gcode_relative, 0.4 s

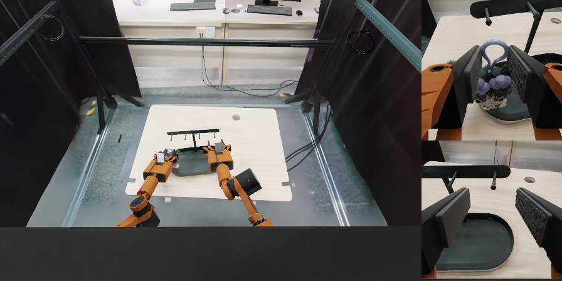R 552 -18 215, 86 10 -49, 11 -99 0, 49. L 528 184 179, 86 -9 -50, -11 -99 0, 26. Base. Camera 58 -1 932, 58 0 -82, 0 -100 -1

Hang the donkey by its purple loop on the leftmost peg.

T1 G91 G1 X1.1 Y-2.0 Z-2.7 A-0.3 B0.5 C-0.2 S33.1
T2 G91 G1 X11.8 Y1.7 Z-2.9 A0.1 B0.2 C0.4 S21.7
